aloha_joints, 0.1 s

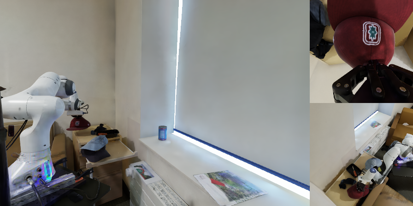R joints 41 61 2 -66 0 162 -3, 673 599 159, 42 39 -82, -67 74 0, 11. Camera -386 -825 539, 88 46 -12, 46 -89 3
[0.710, 1.064, 0.028, -1.145, -0.003, 2.824, -0.052, 0.12]

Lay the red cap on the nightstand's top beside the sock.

[0.714, 1.166, 0.026, -1.061, -0.005, 2.895, -0.052, 0.00]
